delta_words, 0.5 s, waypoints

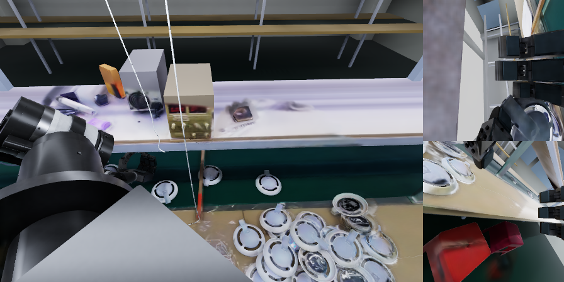R 717 744 72, 23 74 63, -87 -13 48, 114, tips -112 -40 144, -162 -174 130, -136 -196 131, -110 -215 122. L -364 734 716, 12 -65 75, 64 63 44, 0, tips -116 70 127, -102 103 118, -56 91 105, -36 111 98. Base. Head 39 43. Camera 895, 0 68 73, 100 0 0

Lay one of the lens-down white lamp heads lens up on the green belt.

R right 0t500500500m500500500r500500500 L left 25 down 5 away 34 tipnear 1 ccw 14 tipright 29t500500500m500500500r500500500 B500500500 E499500
